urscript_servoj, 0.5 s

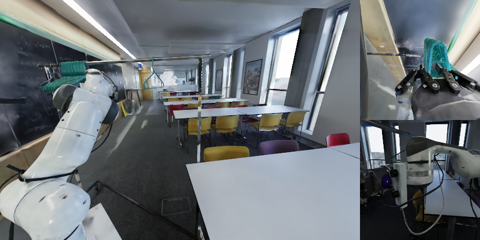R joints 24 38 58 -70 61 140 -6, 280 803 642, -44 90 -1, -3 0 100, 41. Camera 54 -458 683, 70 65 -28, 67 -74 -3
servoj([0.4118, 0.6698, 1.0082, -1.2260, 1.0734, 2.4492, -0.1097])
rq_move(136)

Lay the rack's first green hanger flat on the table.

servoj([0.4523, 0.7175, 1.0122, -1.1715, 1.0364, 2.4903, -0.0977])
